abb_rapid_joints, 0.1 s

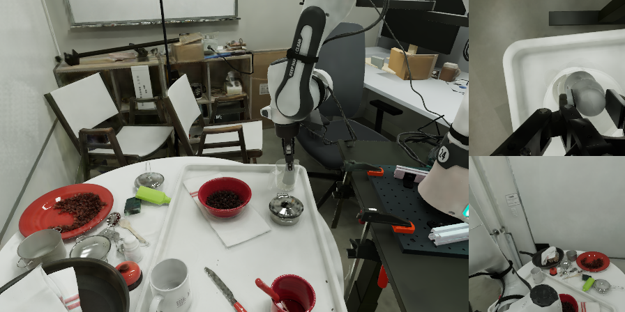R joints -29 37 -7 -137 0 165 -31, 336 -268 97, -16 2 -99, 4 100 2, 33. Camera 434 572 638, 9 -85 -52, -99 -10 0
MoveAbsJ [-28.5,36.9,-7.2,-136.7,-0.2,164.9,-31.1], vmax, fine, tool0;
g_MoveTo 33.3;

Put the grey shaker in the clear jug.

MoveAbsJ [-28.6,39.7,-7.2,-135.4,-0.1,167.9,-31.0], vmax, fine, tool0;
g_MoveTo 0.0;
